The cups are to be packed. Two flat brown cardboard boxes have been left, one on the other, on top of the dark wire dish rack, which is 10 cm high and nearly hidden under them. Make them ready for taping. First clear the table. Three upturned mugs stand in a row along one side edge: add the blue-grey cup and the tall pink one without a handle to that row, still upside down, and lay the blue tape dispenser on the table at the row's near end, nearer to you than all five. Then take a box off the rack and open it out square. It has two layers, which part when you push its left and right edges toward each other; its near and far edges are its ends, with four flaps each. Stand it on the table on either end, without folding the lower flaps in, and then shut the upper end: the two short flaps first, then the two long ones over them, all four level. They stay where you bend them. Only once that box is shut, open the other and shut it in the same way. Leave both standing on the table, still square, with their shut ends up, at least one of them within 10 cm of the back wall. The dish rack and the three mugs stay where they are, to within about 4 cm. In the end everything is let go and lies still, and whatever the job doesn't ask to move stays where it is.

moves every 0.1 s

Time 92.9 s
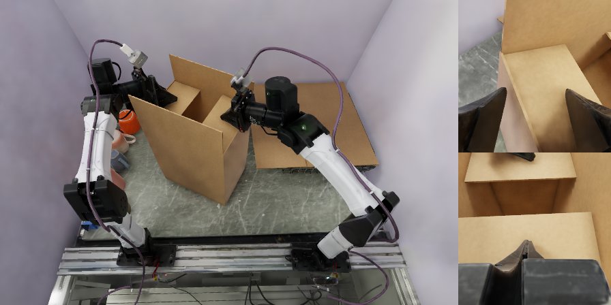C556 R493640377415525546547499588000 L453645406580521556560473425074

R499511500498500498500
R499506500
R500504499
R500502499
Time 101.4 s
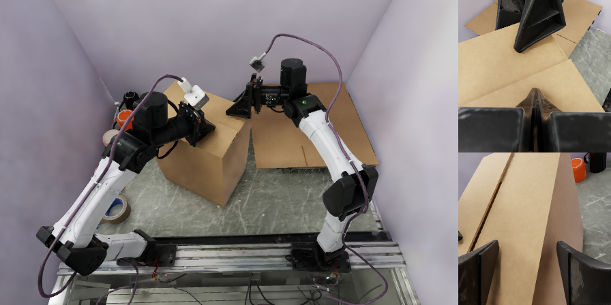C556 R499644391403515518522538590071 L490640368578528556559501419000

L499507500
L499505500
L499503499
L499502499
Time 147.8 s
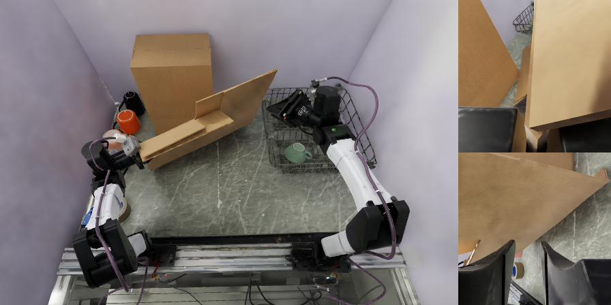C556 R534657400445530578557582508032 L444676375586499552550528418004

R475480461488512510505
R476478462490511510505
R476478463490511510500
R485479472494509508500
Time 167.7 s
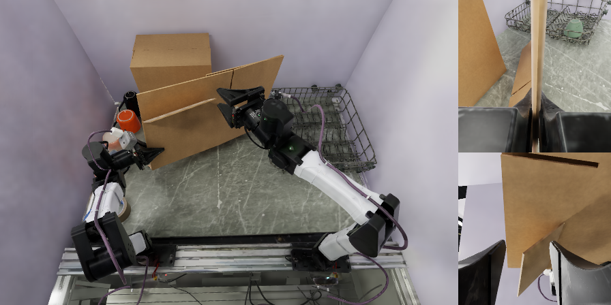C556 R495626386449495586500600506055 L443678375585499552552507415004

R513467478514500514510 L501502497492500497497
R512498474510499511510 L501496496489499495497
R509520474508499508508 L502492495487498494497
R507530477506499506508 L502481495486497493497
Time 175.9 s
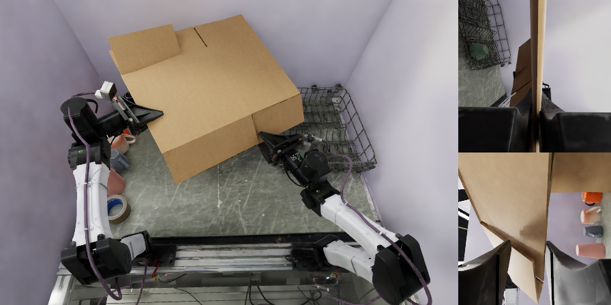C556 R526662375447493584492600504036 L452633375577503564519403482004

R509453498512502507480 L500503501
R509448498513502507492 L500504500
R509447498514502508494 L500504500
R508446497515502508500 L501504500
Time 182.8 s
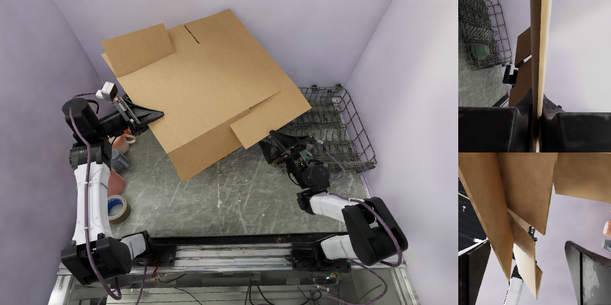C556 R531662378448463577476593529090 L452634376577503563519404481004

R487476522502494499500
R485479524501498499500
R484480525501499500500
R482481525
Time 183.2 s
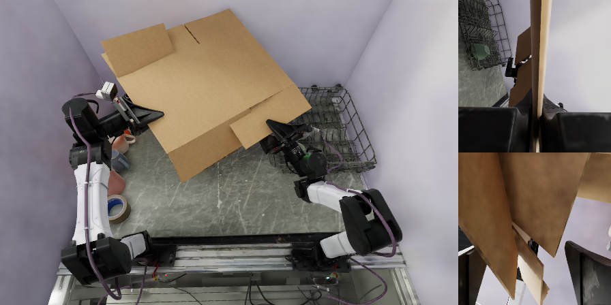C556 R527657385445461574475592530090 L452634376577503563519404481004

R485485518
R489488510
R495491506
R497492505
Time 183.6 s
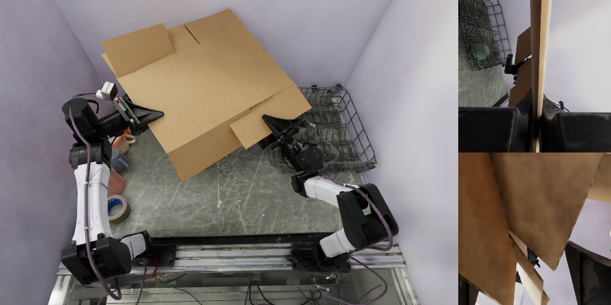C556 R525656387444462574475592529090 L452634376577503563519404481004

R497489504499501499500
R498486504497501498500
R501483500496501497500
R504478493496500496500
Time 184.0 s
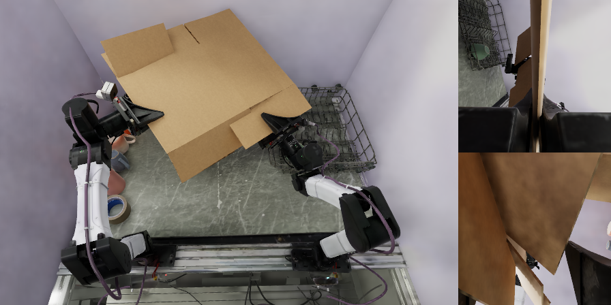C556 R525656388443467575477594524090 L452634376577503563519404481004

R508474487498500496495
R510474485498500496495
R510480487498500496480
R510481488500501497483 L499502501
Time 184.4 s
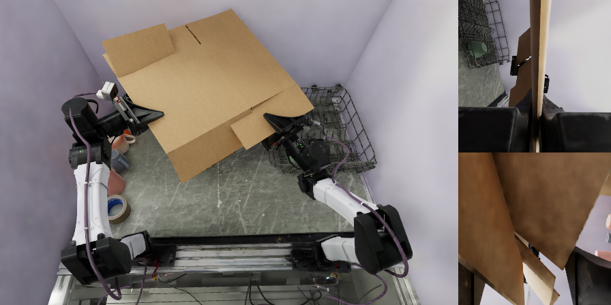C556 R526652384441473576480596518077 L452634375578502562517403482004

R509481490502501498488 L499502502
R508479491504501499500 L498503502
R508479491505501499477 L499503501
R509480491505501499477 L499503501
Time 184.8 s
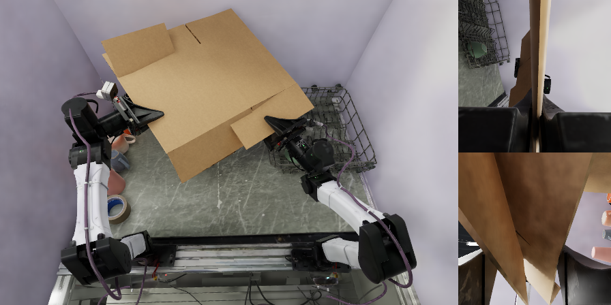C556 R528652382441477577482597516057 L452634375578502563518403482004

R508480491505501500465 L500503501
R507478491506501500480 L500503500
R505481492506501500480 L500502500
R504484494505501499493 L500502499
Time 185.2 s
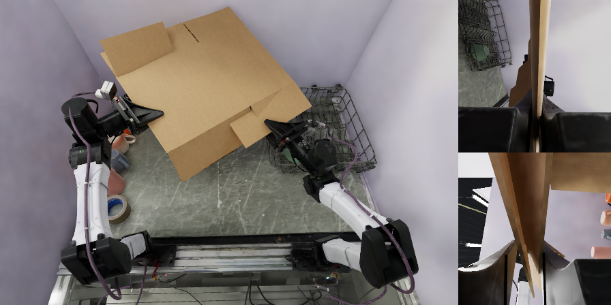C556 R529652382441478578483597515026 L452634376577502564519404480004

R503485495505501499495 L501502499
R503484495506501500500 L501502499
R503484495506501500475 L501501499
R503483495506501500475
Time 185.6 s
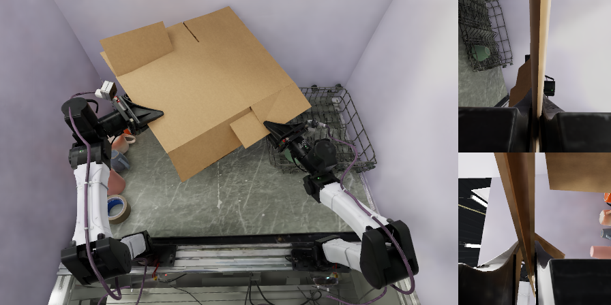C556 R529651381442477578482597516009 L452634376577502564520404480004

R503483495506501500485
R501492498503500498500 L502500498498501498497
R500493498503500499500
R500493498503500499500
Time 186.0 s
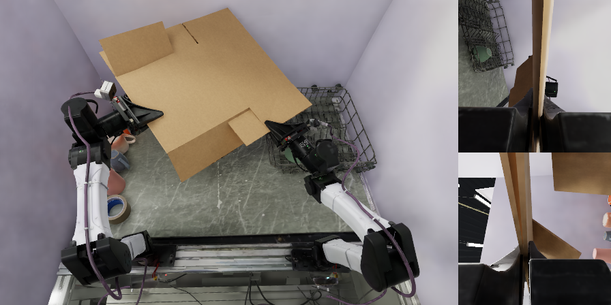C556 R530649381442476578482597517004 L451634376577503564521404479004

R500494498503500499496
R500494498503500499496
R500495499
R499497499
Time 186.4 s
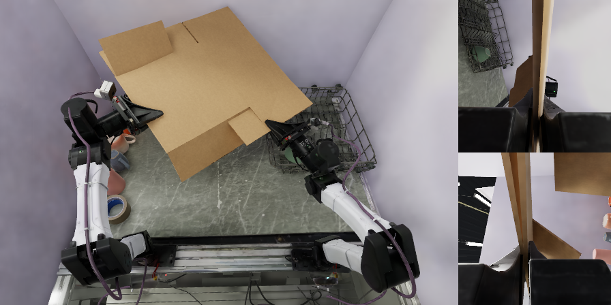C556 R530648381442475578483597519004 L451634376577502564520404479004

R499498499 L501502499
R499498499 L501502500
hold
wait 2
R500499500501499500540
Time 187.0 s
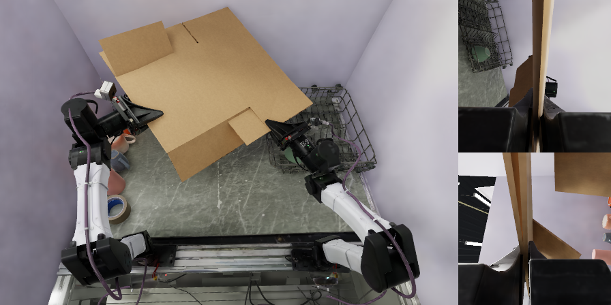C556 R530648381442475578484597520007 L451634376577502564519404480004

R500499500501500500540
R500500500500500501534
R500505502497500502500
R501507503495501502500 L497499501
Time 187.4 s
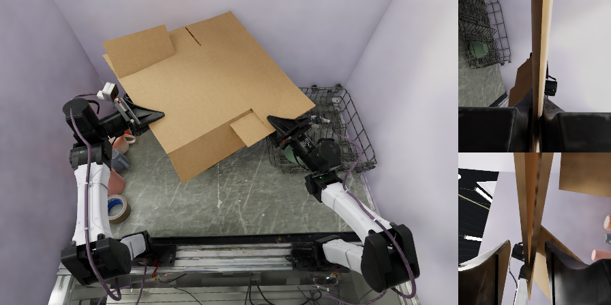C556 R530646380441472576484596524043 L452635375578503563518403482004

R502507504495501502500 L497499502
R501508503495500501500 L497499502
R509513491495500501500 L498498502
R516518479495500501500 L498499501
R517519477496499500500 L499499501
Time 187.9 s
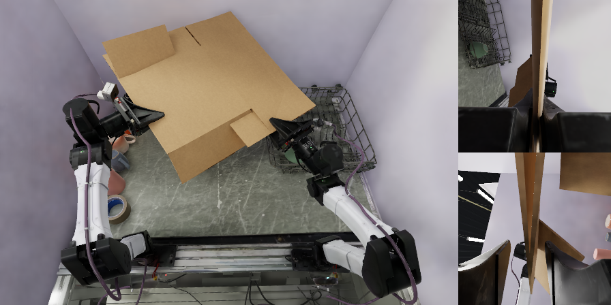C556 R532646377443471577483596523043 L452635375578503563518403482004

R517521472498502500500 L499499501
R513523472499505500500
R495527473499506501515
R479521477501508502515
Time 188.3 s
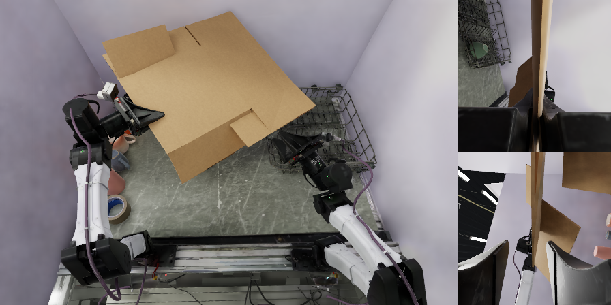C556 R535649366445468577481595526052 L452634375578503563518403482004

R470517486501507502511
R470518490501508501512
R475516493502510502511
R472514489503509502508
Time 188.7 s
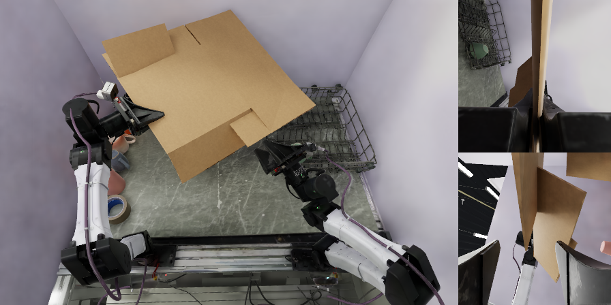C556 R523651359446465576478594527068 L452634375578502563518404481004

R468514485503506502512
R470514485503507502512
R471512485504507503509
R483510490503507502500
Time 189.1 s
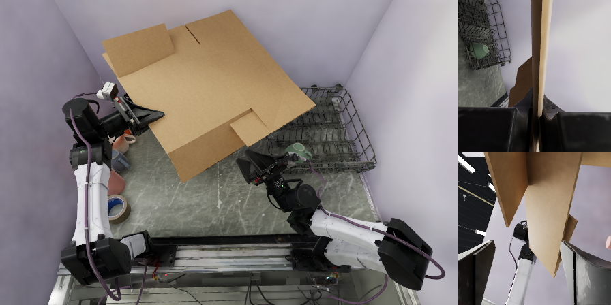C556 R510655353447462576475593528080 L452634375578502563518404481004

R483511490503506501512
R481510488503505501511
R469514482503503500508
R473514485502502499500
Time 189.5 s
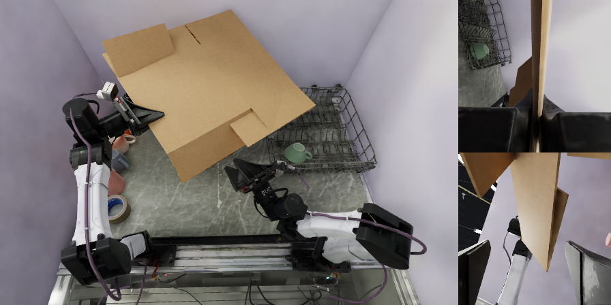C556 R501660348447462576476593529090 L452634375578502563519404481004

R476505497501500497500
R478495507499496496500
R477488514499496496500
R474494518498495494500
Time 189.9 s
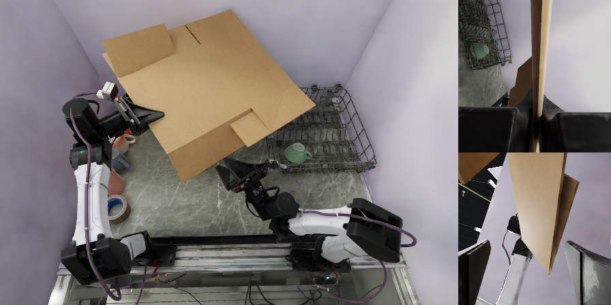C556 R496655349447460575474592530090 L452634375578502563519404481004

R475500521498497494500
R474503522498497493500
R475501522499497495500
R478498523499498496500
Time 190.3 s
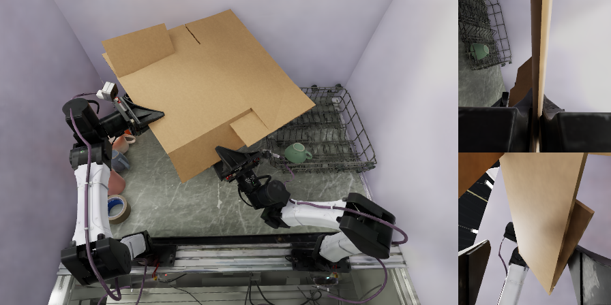C556 R490652356447461575476592530090 L452634375577502563519404481004

R483501516499498496500
R488505508499497496500
R491509502499497496500
R493509501499497496500
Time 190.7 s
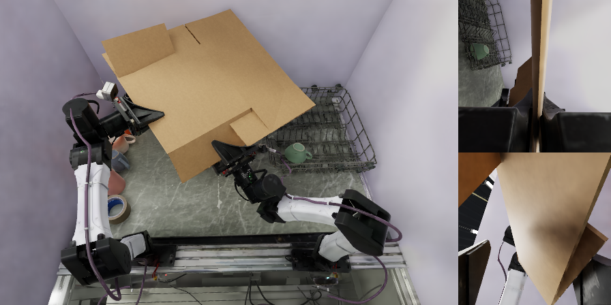C556 R488651359446461575476592530090 L452634375577502563519404481004

R494504500497498494500
R495500499495498493500
R499492496495499493500
R505483491496499496500
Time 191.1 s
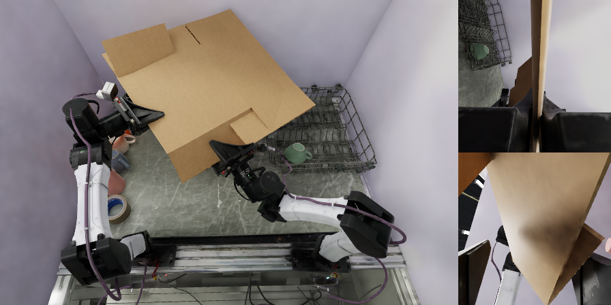C556 R487651359444467576481595526090 L452634375577502563519404481004

R508481487497499497495
R509484486497500497495
R509484485497500499480
R508484486498500500483
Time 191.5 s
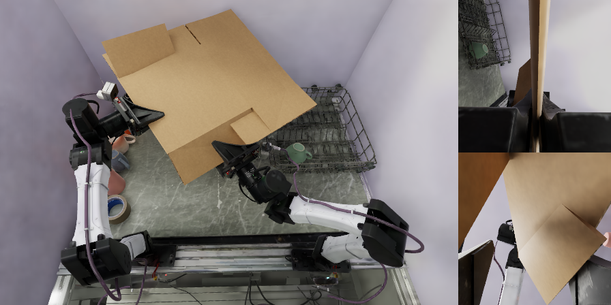C556 R490649357442472577485596523082 L452634375578502563518403481004

R508484488499500501488
R507482490501500503500 L499501502
R507482490501500504477 L499501502
R507483490501500504477 L499501502
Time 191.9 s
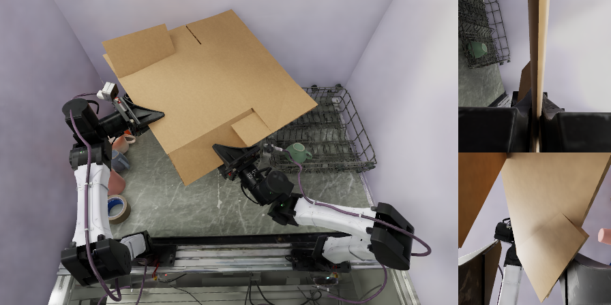C556 R491650355441477578489597520057 L453634375578502563518403481004

R507483490501500505465 L499501502
R508479489502499507480 L499501502
R506481491502499507480
R505484492502499506492
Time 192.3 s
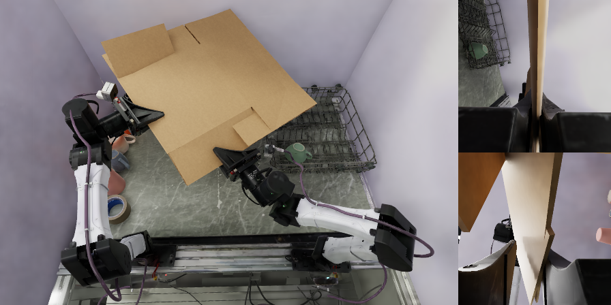C556 R491650355442478578489598519027 L452634375577502563518403481004

R504486492502499505495
R504486492502499505500
R504486492502499505475
R504485492502499505475
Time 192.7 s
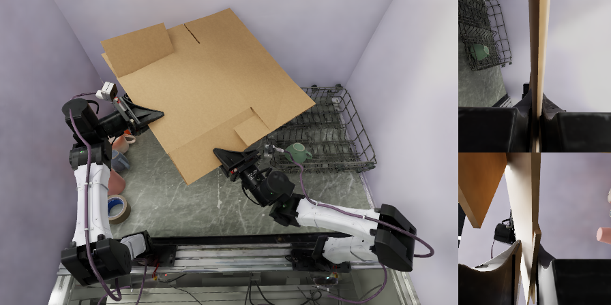C556 R492648354442477578486597519010 L452634375577502564519404480004

R504485492503499505484
R500498495 L501498498
R500498496 L501498498
R500498496 L501498499
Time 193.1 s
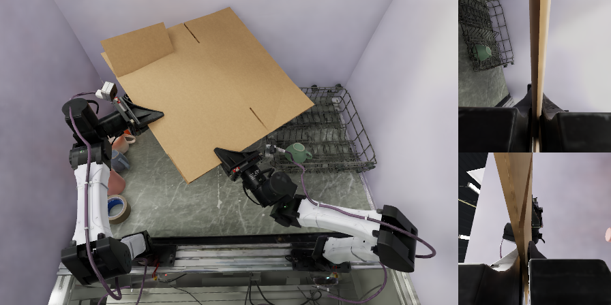C556 R492647354443475578484597519004 L452635376577503564520404480004

R500498497 L501498499
R500498497 L500498499
R500498497 L500498499
R500498497 L500498499
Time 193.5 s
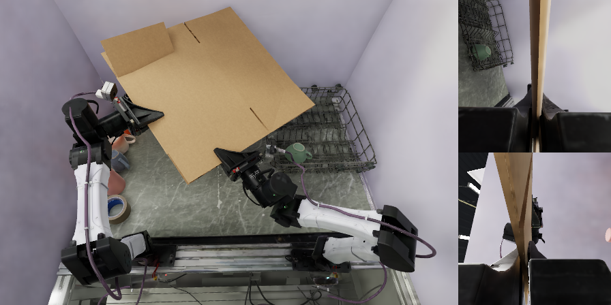C556 R492647353443475578484597519004 L452635375577502563520404479004

R500499498
R500499498
hold
hold
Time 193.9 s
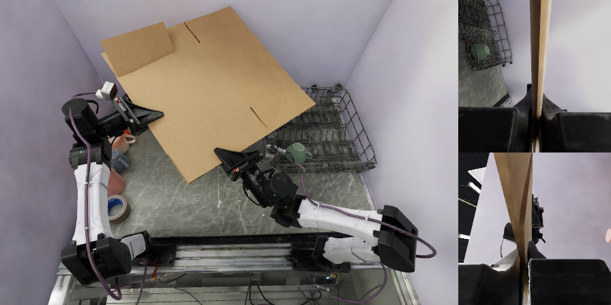C556 R492646353443474578484597520004 L452634375578502563519404480004

hold
hold
hold
hold
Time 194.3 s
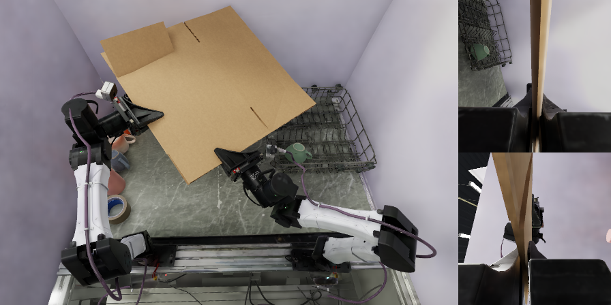C556 R493646353443474578484596521004 L452634375578502563519404480004

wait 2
R499501500500499500537
R499501500500499500537
R500502501499500500531
R500506505496502500500
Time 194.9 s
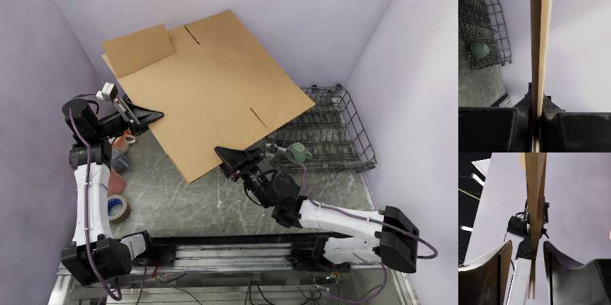C556 R492644351440471575483596524039 L452635375577503564519403482004

R501509507495503500500 L500498501
R501509507495503500500 L500498501
R501508507495503500500
R509512499496503499500 L500498501
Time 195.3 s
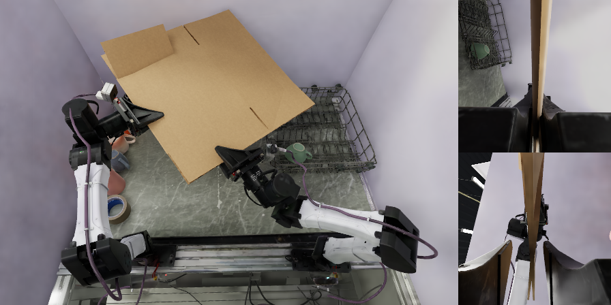C556 R493645352442472576483596523039 L452635375577503564519403482004

R518515490497503499500
R526517480498502498500
R530510474
R530503472501500502500 L499500499508500506497
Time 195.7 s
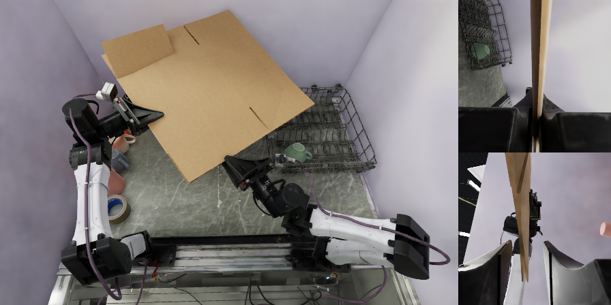C556 R500649346442474578484597520039 L452635376577503564519403482004

R528505472 L499502498514499511497
R517507481 L498505495520499516497
R508506491 L497506493524498519497
R501505500500501497500 L496508489526498520497
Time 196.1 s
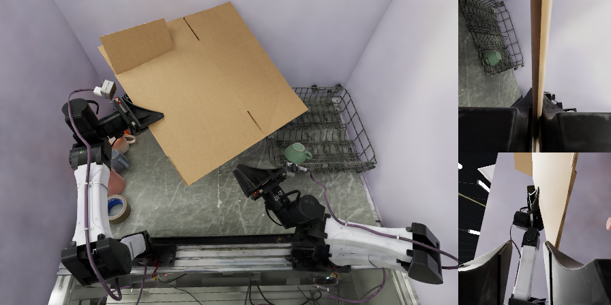C556 R507649340443472577480596520039 L451636375577503564530410468004

R498507502500501496500 L496509485527498521497
R500510515505499491500 L494514484525498521497
R502513529510498486500 L493518485523498520497
R502513530510498485500 L495518489518499516497
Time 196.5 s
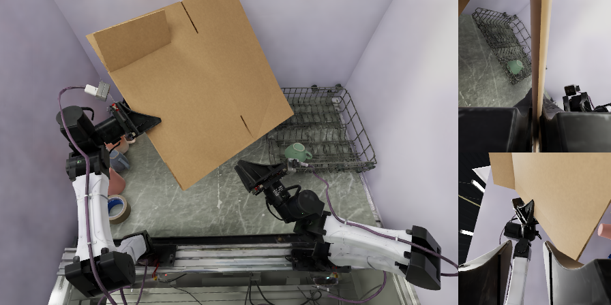C556 R509651347444473579487596524039 L450636371574501567547428449004

R500514529512495483494 L496521489516500514497
R496511523513490482494 L496521488516500514497
R497508522513490484495 L496519488514500513497
R502503527515491484500 L496518487516500513497
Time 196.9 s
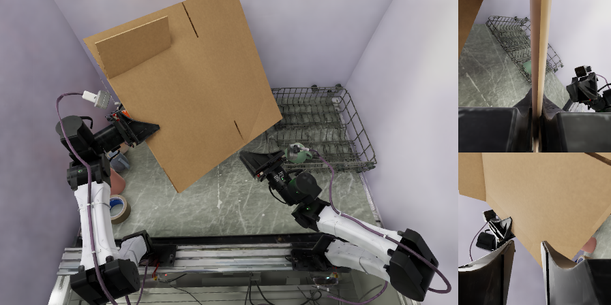C556 R511659358440479577503596529034 L448640369573501568555439443004

R501494524517489486500 L496517487517500514497
R501486522519490488500 L497520488515501513497
R504482526520491488493 L496521489515500513497
R504480526522490488493 L496521490515500514497
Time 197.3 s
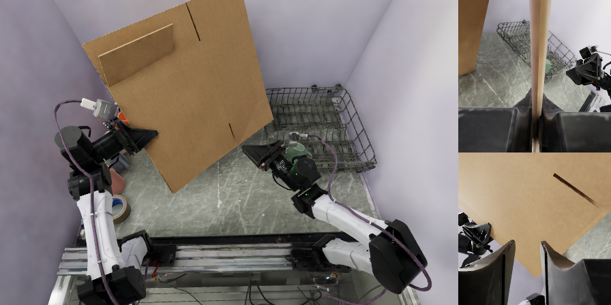C556 R513665369432485572518591536030 L447643365572499569562457434004

R505480526522490488494 L496523490514500513497
R509483530522492488500 L496523491515500513497
R509485529522491487500 L496525492515500513497
R509485529522491487500 L496525493515499513497
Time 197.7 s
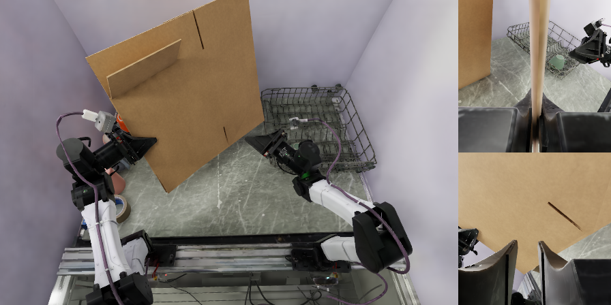C556 R516668381427487567527584547027 L446647362572497569567475430004

R511486532522492486493 L497525494514499513497
R511489532522492486493 L497526495515499513497
R512491534522493485495 L496527497514498512497
R514493536522493485500 L496531499513498511497
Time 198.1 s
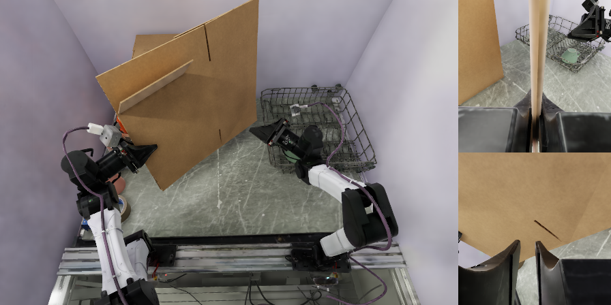C556 R520670391422489562534575556020 L446652360572496569569492428004

R515495537522493486500 L496533500511498510497
R515495537521493486500 L497534500510498509497
R515498538520493486493 L497535501507498506497
R516498538520494486493 L497535501504498504497
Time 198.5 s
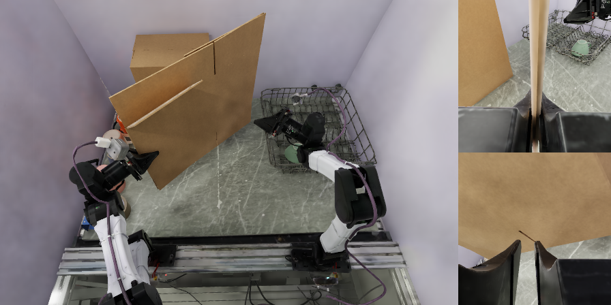C556 R525673405418491556540561569016 L445660359572494569570506428004

R516499538519494486495 L498535502
R517503539518494486500 L498535502499498500497
R517505540517495487500 L498537502
R517505540516495487500 L498537502498498499497
